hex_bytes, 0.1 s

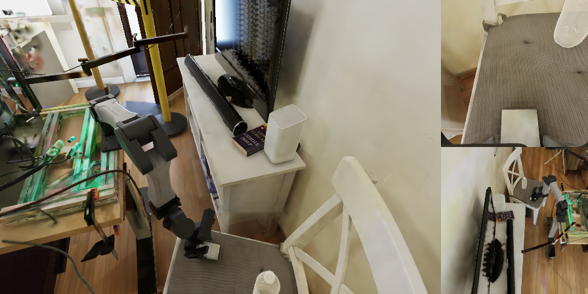R -49 799 347, 72 68 -13, -18 1 -98, 66. Camera 978, 0 68 73, 100 0 0

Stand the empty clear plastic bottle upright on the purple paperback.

8A582A7BB7CA80A8461D7
